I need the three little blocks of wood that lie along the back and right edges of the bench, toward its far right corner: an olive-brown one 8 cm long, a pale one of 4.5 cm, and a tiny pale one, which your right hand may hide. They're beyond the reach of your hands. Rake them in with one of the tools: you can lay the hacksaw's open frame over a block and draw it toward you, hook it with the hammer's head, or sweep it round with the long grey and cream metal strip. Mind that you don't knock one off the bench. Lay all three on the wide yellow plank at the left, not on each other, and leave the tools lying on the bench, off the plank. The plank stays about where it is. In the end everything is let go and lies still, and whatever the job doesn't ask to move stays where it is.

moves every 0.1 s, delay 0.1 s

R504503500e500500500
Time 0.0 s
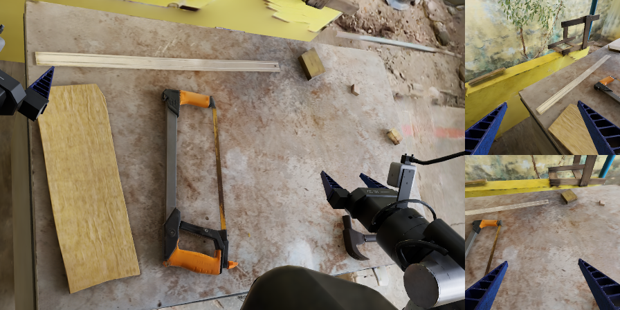C556 R652666321490559580599502511104e664666221 L499666347542527587590501456104e452672229

R513511501497500499500e502498499
R527523500493501499500e504496499
R539534499490501498500e505494498
R547542495488501498500e506493497
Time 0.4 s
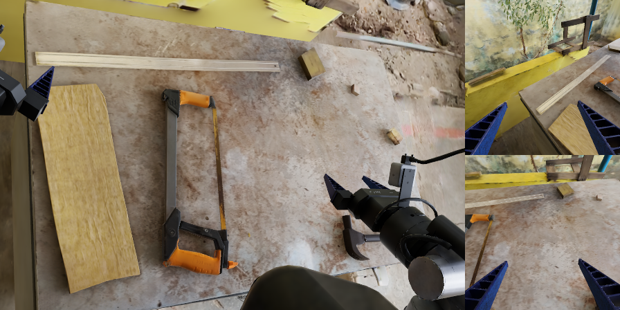C556 R662674321492565575599500511104e665665220 L499666347542527587590501456104e452672229

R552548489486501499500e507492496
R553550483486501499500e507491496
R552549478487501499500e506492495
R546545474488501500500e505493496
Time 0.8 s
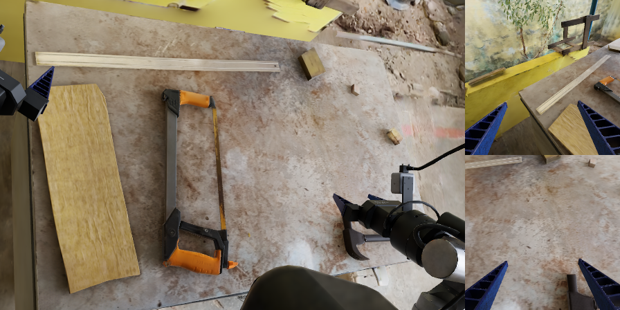C556 R683693315494578562599498511104e668662219 L499666347542527587590501456104e452672229

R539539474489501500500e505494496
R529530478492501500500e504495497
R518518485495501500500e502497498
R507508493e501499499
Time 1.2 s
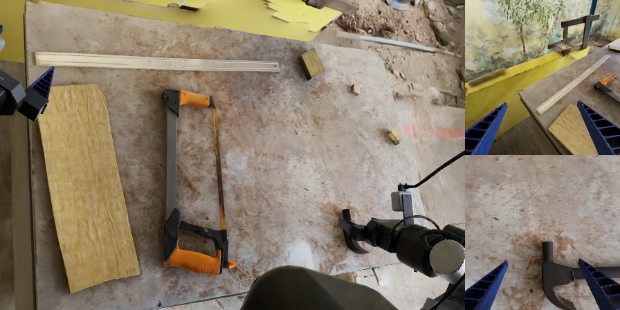C556 R695705307495585553599500510104e669660218 L499666347542527587590501456104e452672229

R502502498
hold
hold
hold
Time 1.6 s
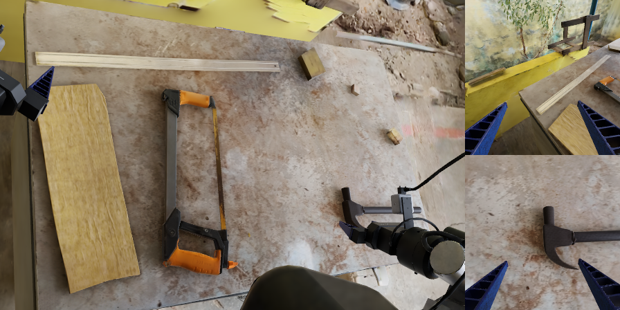C556 R696705307495585552599500510104e669660218 L499666347542527587590501456104e452672229

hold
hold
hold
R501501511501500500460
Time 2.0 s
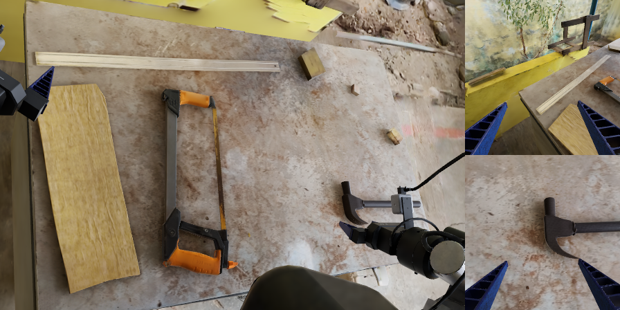C556 R696706307495585552599500510104e669660219 L499666347542527587590501456104e452672229

R502501522501500500460
R501501530501499501461
R501501532501499501481
R502501533501500500492
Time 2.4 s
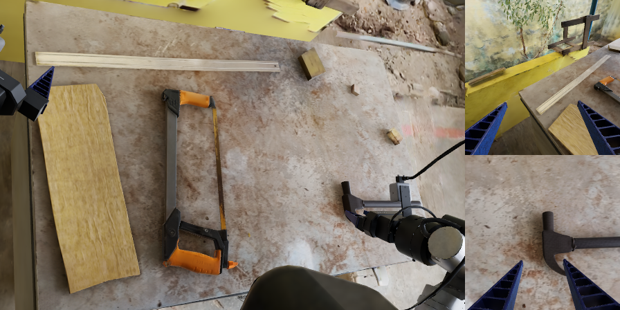C556 R697706317494585553599500511053e669658227 L499666347542527587590501456104e452672229

R501502532
R499502520
R498507514
R499512513
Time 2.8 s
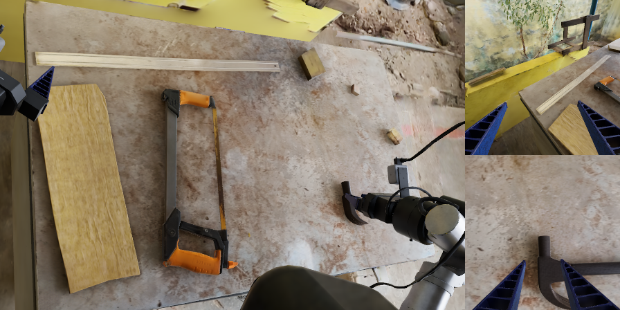C556 R698707326495584554599499511052e668656236 L499666347542527587590501456104e452672229

R497513513
R498509509
R498508506
R498508504
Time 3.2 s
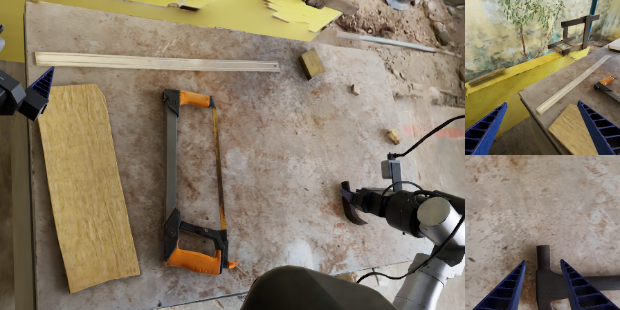C556 R697712329495584553599499511052e666656239 L499666347542527587590501456104e452672229

R498508503
R498506503
R498506502
R498505502
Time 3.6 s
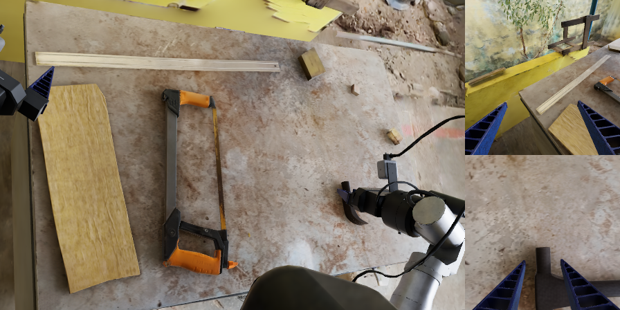C556 R697714330495584553599499511052e665656240 L499666347542527587590501456104e452672229

R498503502500500501460
R498501501500500501460
R498500502501500500461
R499501500500500500479
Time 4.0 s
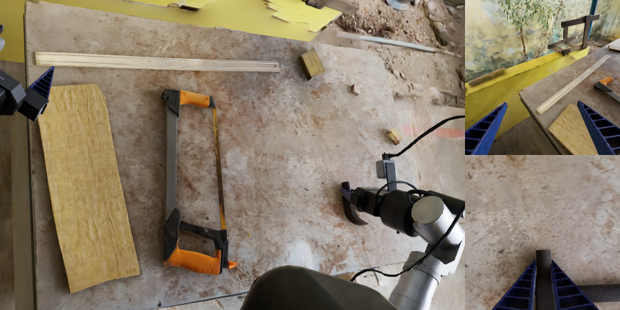C556 R697715330494584554599500511022e665656241 L499666347542527587590501456104e452672229

R499501501500500500479
R499501500500500500479
R498499500
R499496500
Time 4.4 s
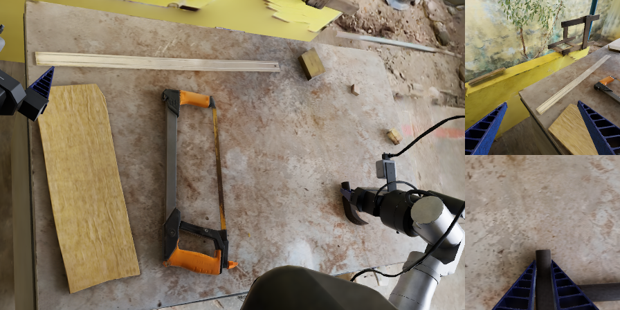C556 R697715330495584554599499511022e665656240 L499666347542527587590501456104e452672229

R499496500
R500497501
R501497501
R501497501
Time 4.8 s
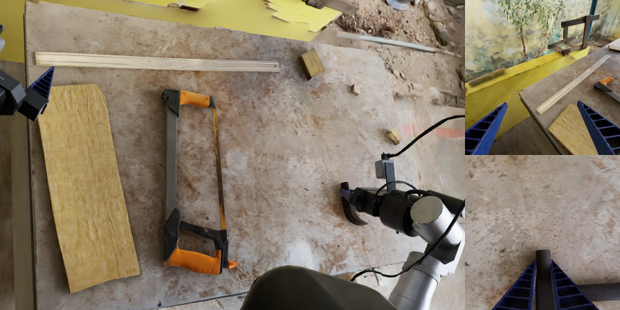C556 R697715330494584553599500511022e665656240 L499666347542527587590501456104e452672229

R501497501
R501497502
R501497501
R501497501
R501498501
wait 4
R492499508501506500490
R484499515501513500490
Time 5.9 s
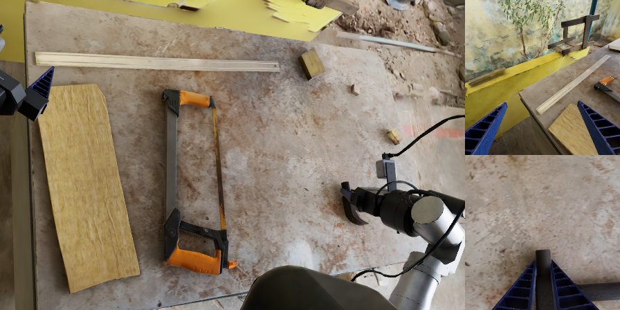C556 R697713331497584554600499506021e664658240 L499666347542527587590501456104e452672229

R473502518501515500490
R471504518501516500490
R471503518501516500490
R471502518501516500490
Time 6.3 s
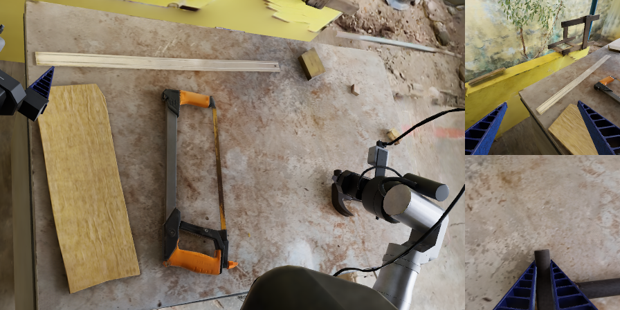C556 R688714338511583555598499480020e659663243 L499666347542527587590501456104e452672229

R470502518501516500490
R469502518501516499490
R469502517501516499490
R468501517501516500490
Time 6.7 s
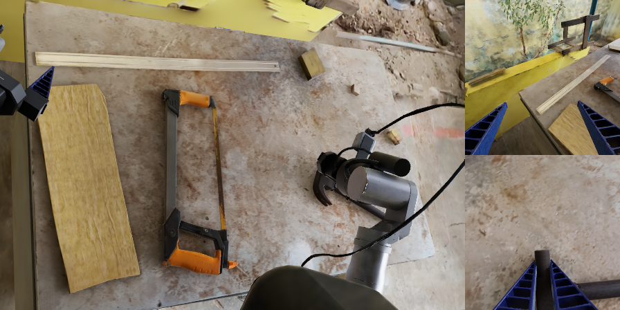C556 R677714345526582551590499455020e651666249 L499666347542527587590501456104e452672229

R469501515501517500490
R469502515501517499490
R469503514500516499490
R468503513500516500490
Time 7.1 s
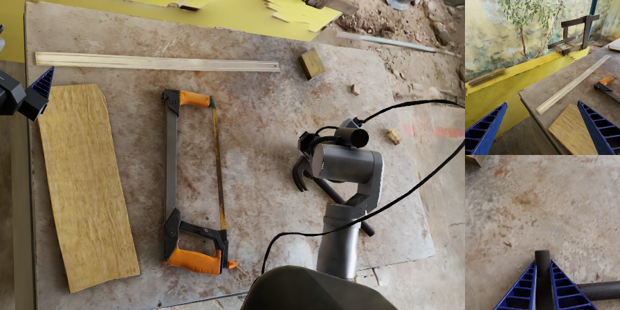C556 R666713351540580545575500434020e639666259 L499666347542527587590501456104e452672229

R469503512500517499490
R468502511500517499490
R469502510499516499490
R474502508499514499490
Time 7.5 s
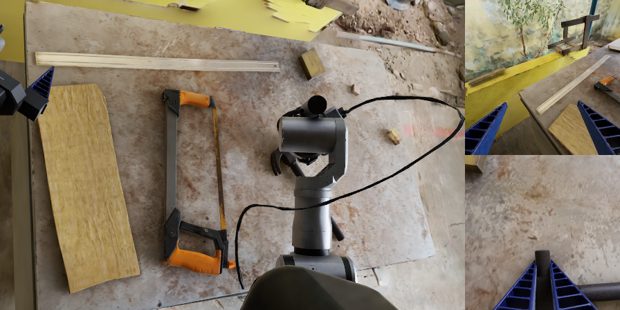C556 R655713356550579534555501417020e627661269 L499666347542527587590501456104e452672229

R484502504499508499490
R493502500499502499531
R499502498499500499531
R498502499499500500525e503499500
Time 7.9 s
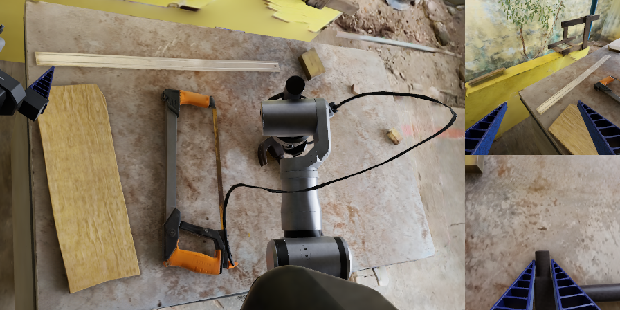C556 R651713357553579531549501413043e621656273 L499666347542527587590501456104e452672229

R498503498499500500506
R502502498
R500503497
R498503498
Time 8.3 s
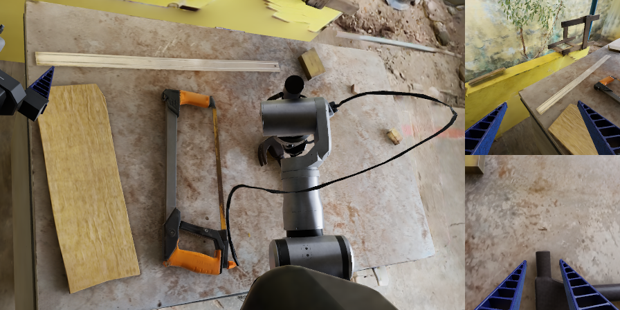C556 R651713357553579530549500413049e622656274 L499666347542527587590501456104e452672229

R499496499
R499488499
R500477501
R501473502
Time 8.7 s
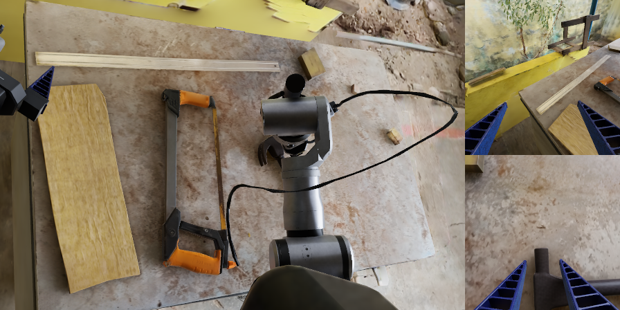C556 R650710356553579529549499413049e622655274 L499666347542527587590501456104e452672229

R501482502
R501493502
hold
hold
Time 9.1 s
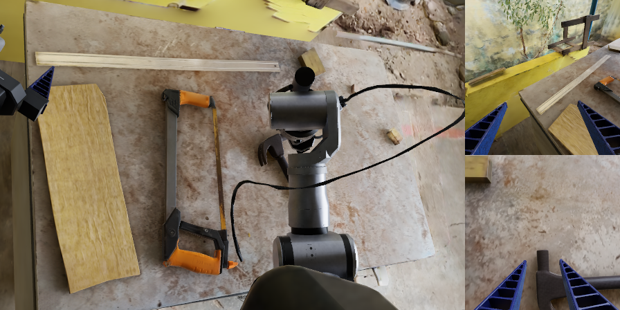C556 R650705357553579530549500413049e624656273 L499666347542527587590501456104e452672229

R504498491501493499500
R507498482502486499500
R509500475502482499500
R508498475502480499500
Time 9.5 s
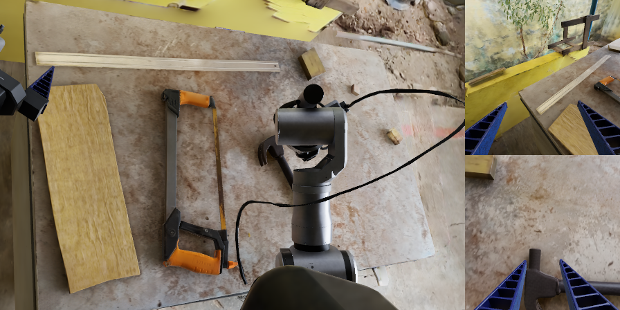C556 R652705351548578540564500423049e631664265 L499666347542527587590501456104e452672229

R509498474502481498500
R509498474502481498500
R508499474502481499500
R510499473503481499500
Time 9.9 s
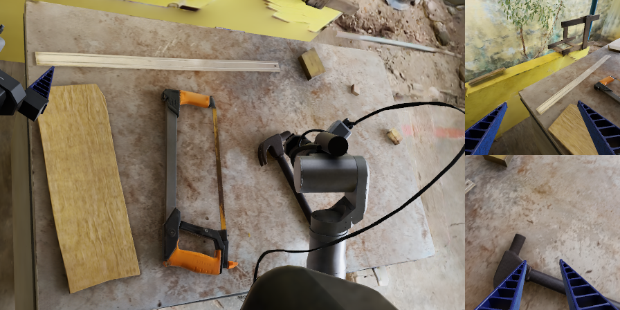C556 R656704341536577554583500444049e644672248 L499666347542527587590501456104e452672229

R509500473502481499500e533503452
R510500473502481499500e531498452
R510500473502481499500
R510502472502481499500
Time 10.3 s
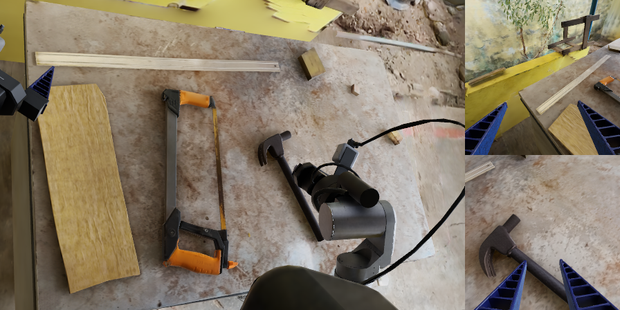C556 R659704331519574564596501471049e655673229 L499666347542527587590501456104e452672229

R510502472502481499500
R511502471502482499500
R511502472502482500500
R511503472501482500500
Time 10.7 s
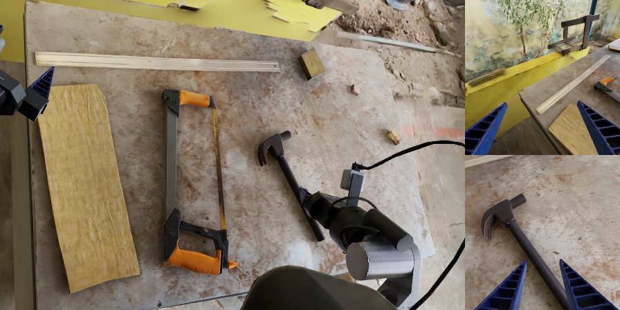C556 R661705320499572570600501500049e662669211 L499666347542527587590501456104e452672229

R512505472501482500500
R512506472501482500500
R512506474501484500500
R511505478501487500500
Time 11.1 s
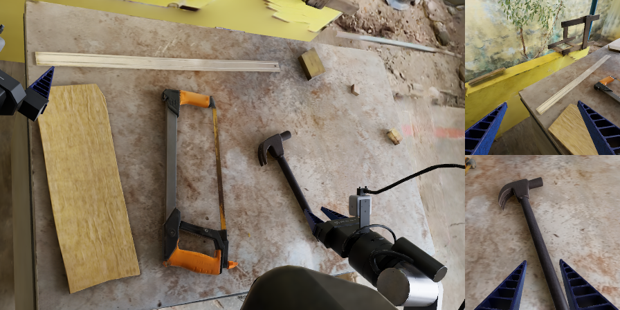C556 R665706309480570568596500528049e665663200 L499666347542527587590501456104e452672229

R508504482501490501500
R505503489500495501500
R504503491499496500500
R503502491500494500500
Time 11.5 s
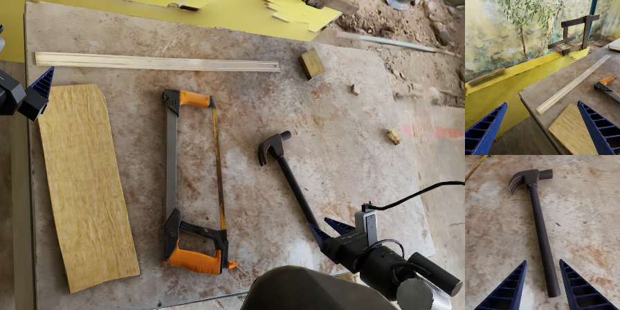C556 R667707304472569567592500539049e666661197 L499666347542527587590501456104e452672229

R504502491500495500500
R503502492500496500500
R502502493500496500500
R502502494500497501500
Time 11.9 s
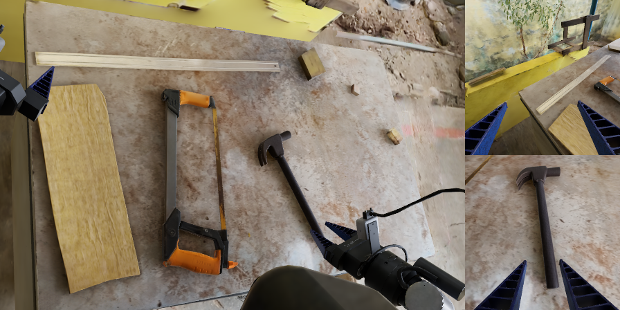C556 R668707301468569565589499545049e666661196 L499666347542527587590501456104e452672229

R502502494499497501500
R502502494499497500500
R502500496500497500500
R501500498
